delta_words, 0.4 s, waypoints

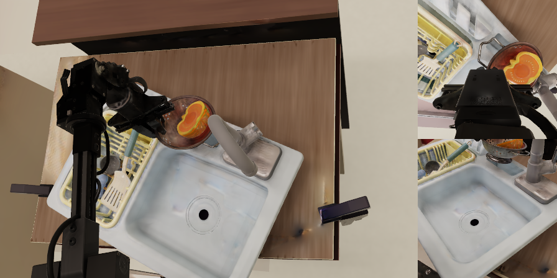R -292 626 200, 13 97 -19, 96 -8 26, 7. Camera 779, -30 92 25, 95 31 0

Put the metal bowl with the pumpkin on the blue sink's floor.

R left 23 down 12 near 72 tipaway 6 tipright 2 close 7
